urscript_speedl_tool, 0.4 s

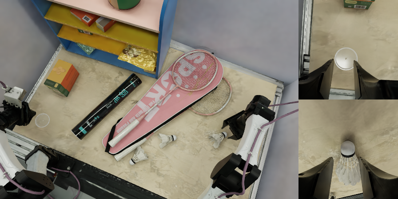R 354 998 159, 0 100 -4, 46 -4 -89, 42. L -503 912 233, 21 71 67, 96 -1 -29, 32. Camera 1047, 0 95 30, 100 0 0

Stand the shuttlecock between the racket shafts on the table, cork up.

speedl(in_tool([-0.005, -0.001, 0.051, -0.02, -0.01, -0.01]), a=5) # right
rq_move(130) # right
speedl(in_tool([0.000, 0.000, 0.000, 0.00, 0.00, 0.00]), a=5) # left
rq_move(160) # left
